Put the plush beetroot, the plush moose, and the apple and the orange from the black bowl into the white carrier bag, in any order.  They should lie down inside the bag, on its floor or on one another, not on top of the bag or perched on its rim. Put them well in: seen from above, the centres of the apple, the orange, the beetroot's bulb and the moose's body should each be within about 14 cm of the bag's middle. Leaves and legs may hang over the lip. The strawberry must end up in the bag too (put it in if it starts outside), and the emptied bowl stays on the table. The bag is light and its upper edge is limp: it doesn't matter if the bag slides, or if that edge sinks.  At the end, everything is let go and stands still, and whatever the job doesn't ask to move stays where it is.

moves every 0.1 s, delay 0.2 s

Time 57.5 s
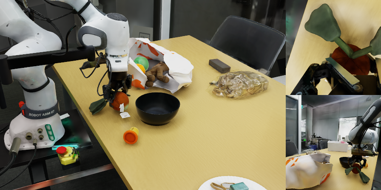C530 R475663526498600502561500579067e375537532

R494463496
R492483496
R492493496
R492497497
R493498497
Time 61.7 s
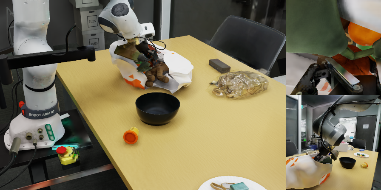C530 R507657605534582545422498563074e426531528

R502506497
R501506499
R501504499
hold
hold
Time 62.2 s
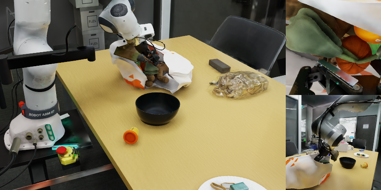C530 R507659604536583542423500564088e427532529

R501498500
R500498500
R500498499
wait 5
R496490495
R492481490
R485466482
R481468480
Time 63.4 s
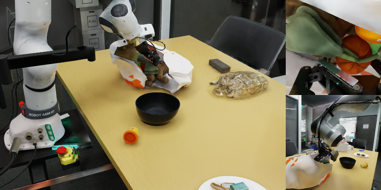C530 R508657604537583542423501564088e425532528

R471459471
R463450463500500503500
R459440456500500503500
R460443455
R462450457
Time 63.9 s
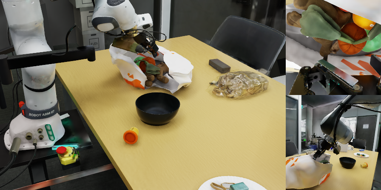C530 R503639598537581545423500564088e405529517

R470471466497501501500
R478490475496501502500
R486503482496501502500
R491510487496501503500
R494511490497501503500
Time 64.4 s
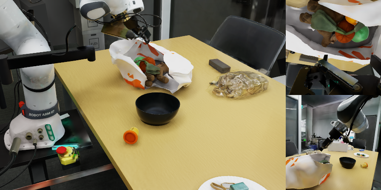C530 R496626591538580546423501563088e383530508

R495510492497501504500
R496507494497501503500
R498503497
R498500499
hold
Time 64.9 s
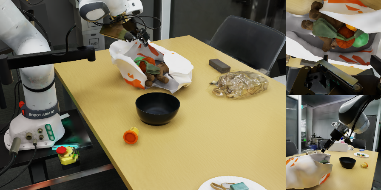C530 R495630589536583543423500564088e382530508

R499498500
hold
hold
hold
hold
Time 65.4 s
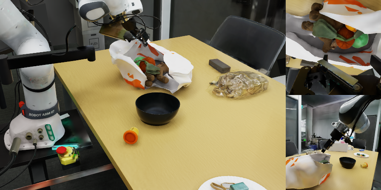C530 R495629589536583542423500564088e381531509

hold
hold
hold
hold
hold
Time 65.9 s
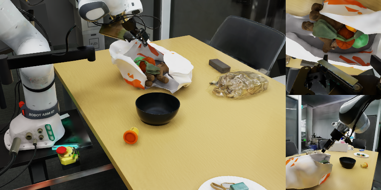C530 R495629589536583542423500564088e381531509

hold
hold
hold
hold
hold
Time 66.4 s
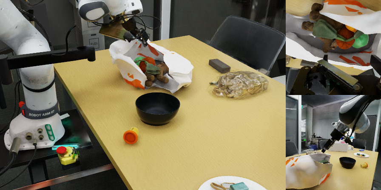C530 R495629589536583542423500564088e381531509

hold
hold
hold
hold
hold
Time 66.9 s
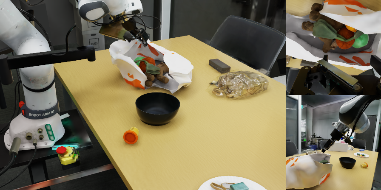C530 R495629589536583542423500564088e381531509

done
